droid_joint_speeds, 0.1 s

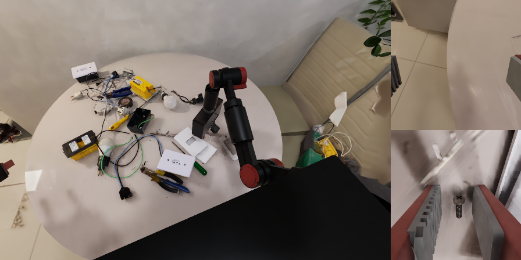R joints 135 -110 -73 -72 -26 108 135, 491 -224 15, 6 4 -100, -59 81 0, 19. L joints -91 -81 96 -132 -3 83 -11, 541 448 131, 76 -1 -65, -1 -100 1, 70. Torso joints 554. Base. Head -22 55. Camera 104 -25 658, 53 -22 -82, -38 -93 0

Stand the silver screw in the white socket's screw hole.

[-0.05, 0.01, 0.00, -0.08, 0.01, 0.02, -0.04, 0.75, 0.00, 0.00, 0.00, 0.00, 0.00, 0.00, 0.00, 0.00, 0.000, 0.000, 0.000, 0.00, 0.00, 0.00]
